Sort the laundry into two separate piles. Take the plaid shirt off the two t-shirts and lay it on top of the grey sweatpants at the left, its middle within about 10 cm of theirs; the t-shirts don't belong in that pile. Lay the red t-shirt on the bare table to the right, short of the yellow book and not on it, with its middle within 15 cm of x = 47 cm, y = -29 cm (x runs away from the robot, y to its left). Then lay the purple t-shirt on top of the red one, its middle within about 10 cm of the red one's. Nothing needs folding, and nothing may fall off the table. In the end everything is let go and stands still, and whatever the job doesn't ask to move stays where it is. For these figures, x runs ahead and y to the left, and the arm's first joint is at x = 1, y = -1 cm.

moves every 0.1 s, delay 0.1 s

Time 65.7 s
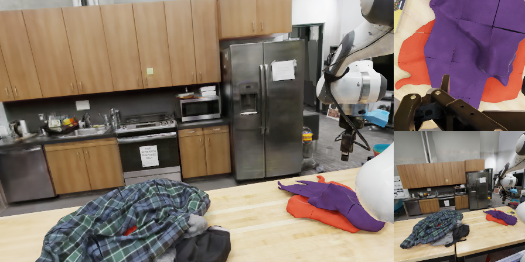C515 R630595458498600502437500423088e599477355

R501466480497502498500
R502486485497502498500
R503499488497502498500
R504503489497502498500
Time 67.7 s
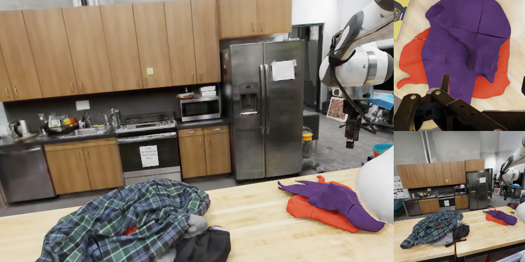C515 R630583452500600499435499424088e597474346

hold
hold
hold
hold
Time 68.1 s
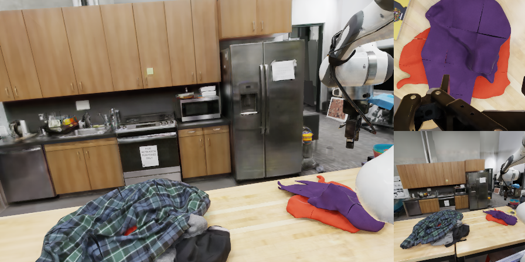C515 R630583452500600499435499424088e597474346

hold
hold
hold
hold
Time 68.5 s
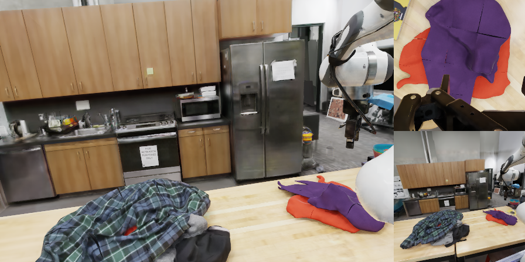C515 R630583452500600499435499424088e597474346

done
